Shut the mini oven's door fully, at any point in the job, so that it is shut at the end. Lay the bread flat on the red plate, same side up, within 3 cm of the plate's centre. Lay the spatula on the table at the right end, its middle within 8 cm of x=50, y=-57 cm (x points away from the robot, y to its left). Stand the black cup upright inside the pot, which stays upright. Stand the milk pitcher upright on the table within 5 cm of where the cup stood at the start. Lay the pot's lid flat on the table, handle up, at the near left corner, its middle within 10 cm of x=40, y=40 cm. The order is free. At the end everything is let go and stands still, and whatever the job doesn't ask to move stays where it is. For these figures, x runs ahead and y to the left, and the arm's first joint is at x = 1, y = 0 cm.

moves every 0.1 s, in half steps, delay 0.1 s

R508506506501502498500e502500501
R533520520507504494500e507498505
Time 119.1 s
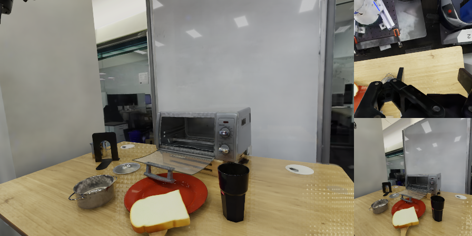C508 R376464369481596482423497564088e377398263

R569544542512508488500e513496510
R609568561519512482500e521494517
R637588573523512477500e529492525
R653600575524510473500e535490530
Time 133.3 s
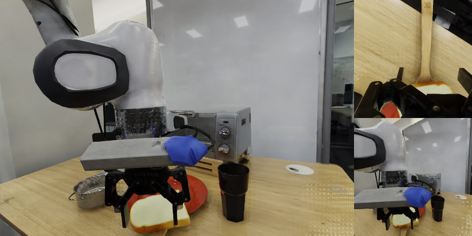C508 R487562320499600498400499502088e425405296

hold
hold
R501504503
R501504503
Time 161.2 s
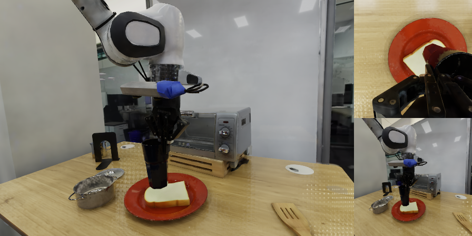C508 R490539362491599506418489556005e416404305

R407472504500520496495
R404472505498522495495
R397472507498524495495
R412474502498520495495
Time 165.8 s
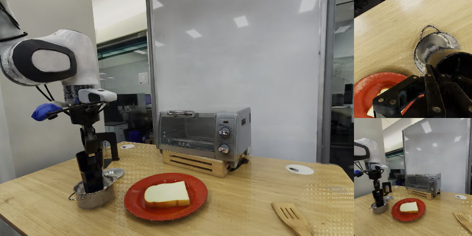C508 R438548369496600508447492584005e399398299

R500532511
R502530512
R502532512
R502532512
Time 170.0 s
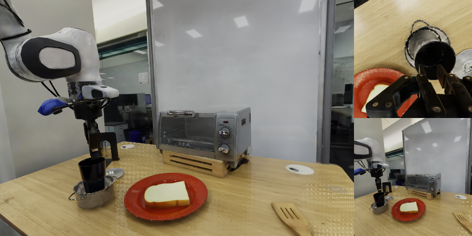C508 R437543377496599509449490586026e398398300

R478494593490524498500
R481506596489526500500
R483516601487526499500
R486522605487526499500
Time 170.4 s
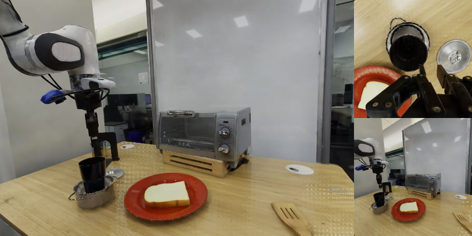C508 R433538389498600508459491591026e398399302

R486524605487526499500
R488536606489526500500
R489548604489526500500
R489556599489526500500
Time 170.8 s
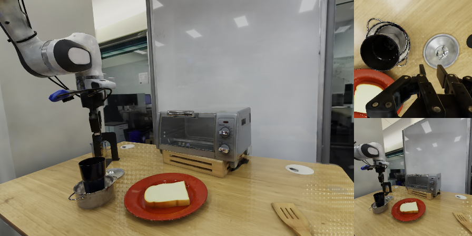C508 R430539402499600506469494595026e401402311

R493574588488524497500
R495590578488520497500
R501596565490518498500
R506582548491514496500
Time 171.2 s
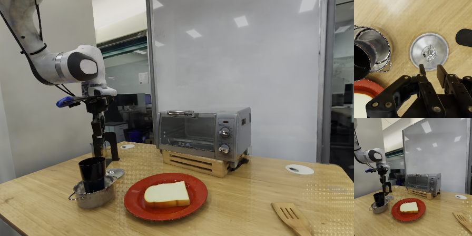C508 R427545414498600504479496598026e404408322

R511576535493510495500
R513568527495508496500
R512564523496506494500
R512560518498506495500
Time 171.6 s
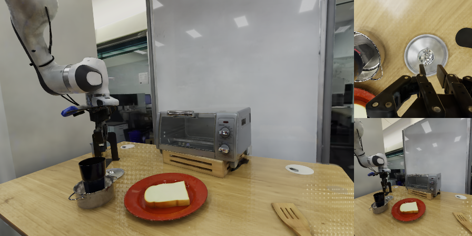C508 R426554417498600502482498598026e407414329

R510554517498504495500
R509550515498504495500
R511546515498504495500
R510544513498504495500
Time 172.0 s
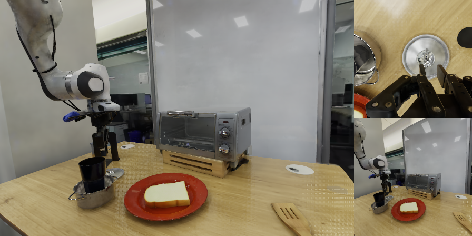C508 R426559418498600502483498598026e408417332

R510544513498504495500
R510542513498504495500
R511538511498504495500
R511532511496504494500
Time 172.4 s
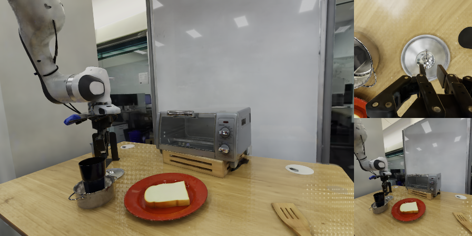C508 R426561419497600502483498598026e408418334

R510528508496504494500
R510526508498504495500
R508524508498504495500
R510524506498504495500
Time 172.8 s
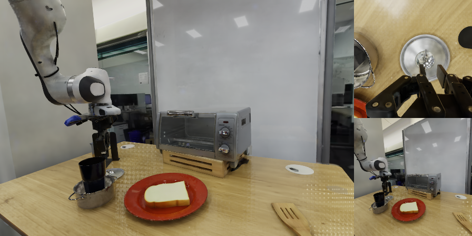C508 R426562419498600501483498599026e408419335

R508522508498504495500
R504518506
R502510505
hold
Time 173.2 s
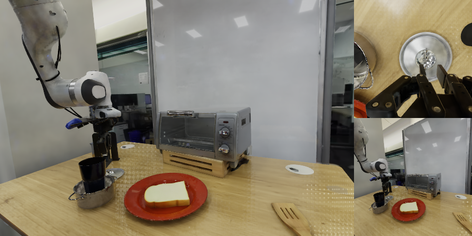C508 R427565420500600500485500599026e408421336

hold
R501494498
R500494496
R500496496
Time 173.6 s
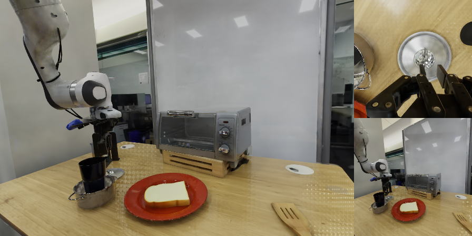C508 R427565421500600501485500599026e408422337

R500496496
R500496496
R500496496
R500496496
R500496496
R500512496
R500528494
R500542494
R502554496500502500500
R501550498
R499548502
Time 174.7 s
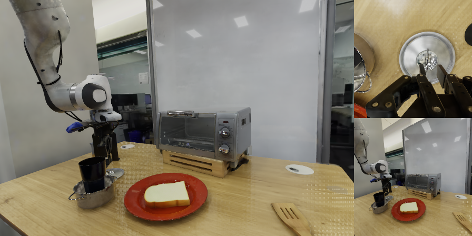C508 R428569419500600500485500599026e409423338

R500542504
R499538508
R501530509
R500530511
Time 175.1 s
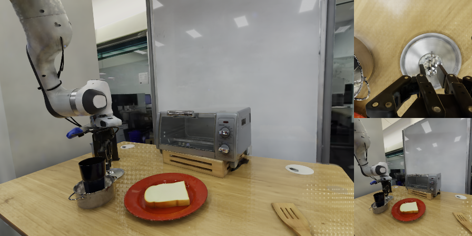C508 R428573418500600500486500599026e409425340

R502530512
R501532513
R501534513
R501528513
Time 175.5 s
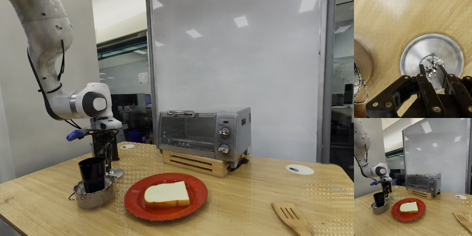C508 R428576418500600500486500599026e410426341

R502524512
R502518512
R502516512
R502514512
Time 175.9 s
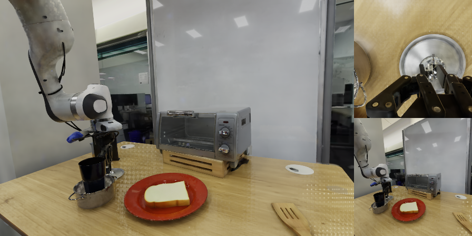C508 R428577418500600500486500599026e410427342

R502516512
R500514511
R500512506
R500508504
hold
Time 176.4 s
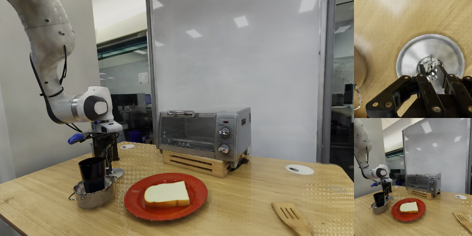C508 R428579420500600500486500599026e410429343

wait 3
R499496497
R499496497
R499496497
R499496497
R499496497
R499498497
R499498497500500500474
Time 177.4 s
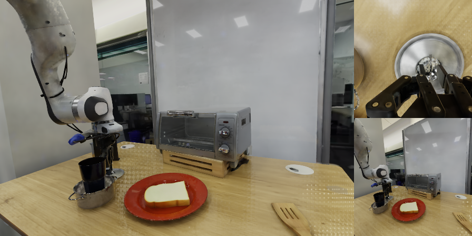C508 R428579420500600501486499599026e410429343

R499498497500500500474
R499498497500500500478
R499498497500500500487
R499498497
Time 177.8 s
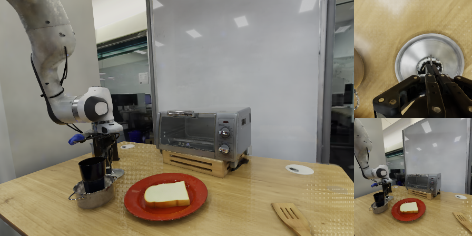C508 R428579420500600501486499599003e410429343

R499498497
hold
R499498497
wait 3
R486456496
R473414497500498500497
R444416494499494502497
R419434487497490501497
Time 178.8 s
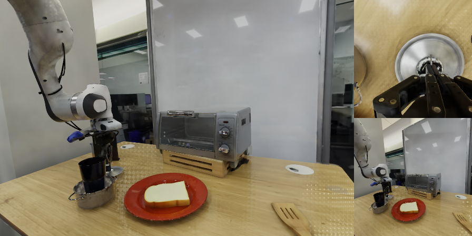C508 R426574421501600501485499599003e408427342

R399462482497488503497
R421486482497490503497
R423500483497490501497
R425502488497490501497
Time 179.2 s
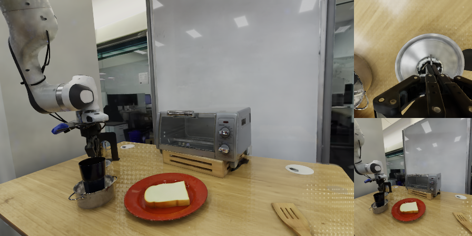C508 R413568419501600501480499598003e403421338

R415502490499490502497
R432500497502492501497
R427498498502490501497
R425498497502490501497
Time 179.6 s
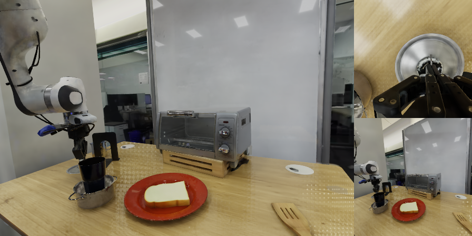C508 R402569417500600500475500597003e399420338

R415498497502488501497
R431498499502492501497
R426498499502490501497
R423498498502490501497
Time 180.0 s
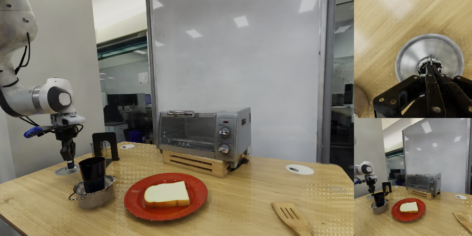C508 R391569416501600500469500595003e394420338

R414500498502488501497
R431500499502492501497
R426500499502490501497
R424500501501490503497
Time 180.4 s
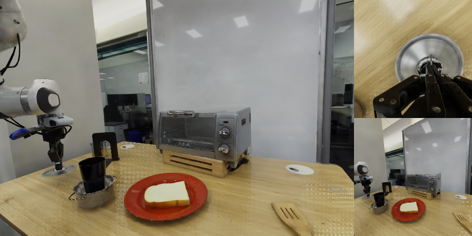C508 R379569415501600500464500593003e390419338

R413500500501488503497
R430500501501492503497
R426502501502490501497
R423504502502490501497
